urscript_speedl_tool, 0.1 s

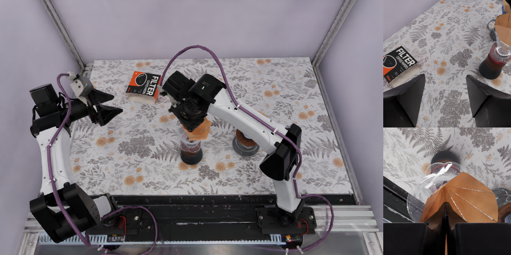R -19 735 432, -24 93 28, 73 -2 68, 0. L -262 665 487, 81 14 57, 57 1 -82, 60. Camera 953, -1 86 51, 100 2 0

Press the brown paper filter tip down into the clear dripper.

speedl(in_tool([-0.042, 0.000, 0.088, -0.07, -0.10, 0.04]), a=5) # right
rq_move(255) # right
speedl(in_tool([0.000, 0.000, 0.000, 0.00, 0.00, 0.00]), a=5) # left
rq_move(79) # left
